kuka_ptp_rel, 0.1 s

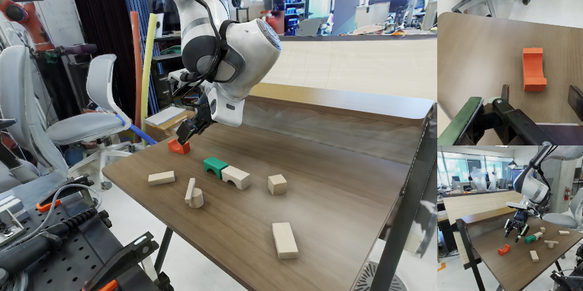R joints -13 51 14 -92 38 123 47, 622 135 58, -16 68 -71, 97 23 -1, 70. Camera 283 -398 334, 57 69 -45, 74 -67 -10

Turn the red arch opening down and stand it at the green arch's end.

PTP_REL {A1 -0.05, A2 0.01, A3 0.07, A4 -0.03, A5 -0.04, A6 0.05, A7 0.02}
GRIP(68.7)
